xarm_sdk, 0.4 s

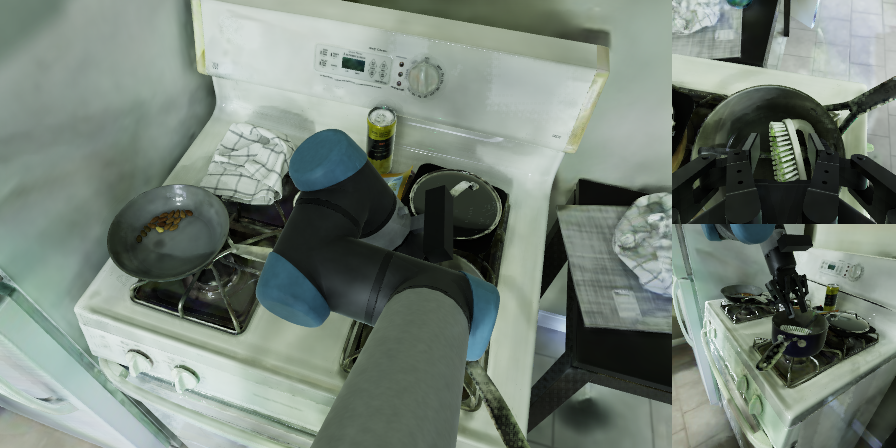R 517 -30 163, 10 -54 -84, -99 -17 0, 44. Camera 147 -2 778, 57 19 -80, 31 -95 0
arm.set_servo_cartesian([516.6, -30.3, 163.5, -179.9, -33.0, -80.2])
arm.set_gripper_position(440)

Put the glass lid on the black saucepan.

arm.set_servo_cartesian([547.9, -29.0, 163.5, -183.2, -29.5, -73.6])
arm.set_gripper_position(442)
